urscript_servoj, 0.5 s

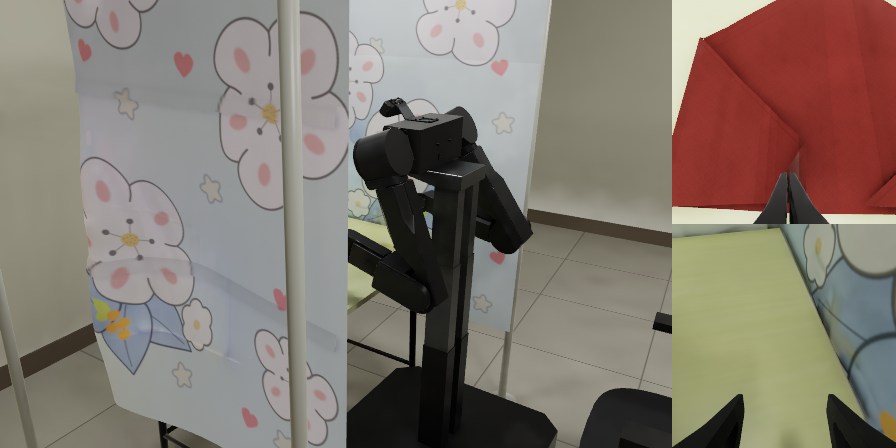R joints 32 8 -14 -127 -13 -5 37, 267 -321 95, 85 -18 -49, -21 -98 0, 49. L joints -21 1 -2 125 -3 4 -54, 306 195 74, 76 3 -65, 5 -100 1, 1. Camera -757 1456 795, 55 -76 -34, -81 -59 0
servoj([0.5544, 0.1420, -0.2499, -2.2219, -0.2341, -0.0942, 0.6459]) # right
rq_move(129) # right
servoj([-0.3702, 0.0243, -0.0393, 2.1874, -0.0473, 0.0726, -0.9508]) # left
rq_move(252) # left

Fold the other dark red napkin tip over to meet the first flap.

rq_move(127) # right
servoj([-0.3809, 0.0076, -0.0950, 2.1124, -0.0628, 0.1189, -0.8834]) # left
rq_move(255) # left
